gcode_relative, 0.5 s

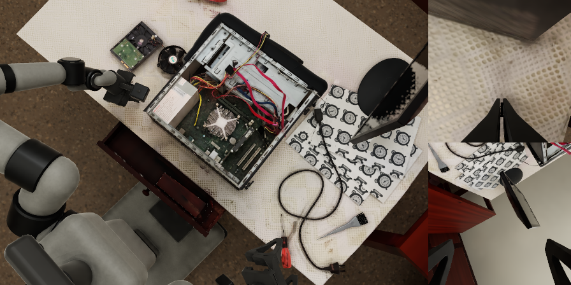R 279 -255 381, 77 3 -64, 30 87 40, 89. L 299 316 32, 15 -42 -89, -92 -39 3, 3. Camera 263 -69 1128, 11 11 -99, 72 -69 0

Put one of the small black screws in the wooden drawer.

T1 G91 G1 X0.0 Y0.0 Z0.0 A0.0 B0.0 C0.0 S88.9
T2 G91 G1 X-105.4 Y-15.8 Z-11.7 A16.4 B7.2 C0.0 S0.0
